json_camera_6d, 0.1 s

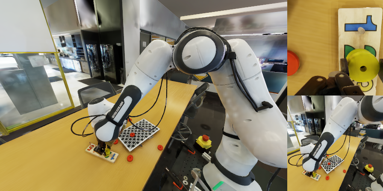R -224 335 593, -2 91 42, -35 39 -85, 36. Camera 609, 3 -90 -43
{"arm": {"position": [-0.224, 0.335, 0.593], "rotation": [0.938, 0.159, -0.309, -0.347, 0.387, -0.854], "gripper": 0.036}}

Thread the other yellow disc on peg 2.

{"arm": {"position": [-0.225, 0.342, 0.598], "rotation": [0.937, 0.166, -0.306, -0.347, 0.386, -0.854], "gripper": 0.000}}
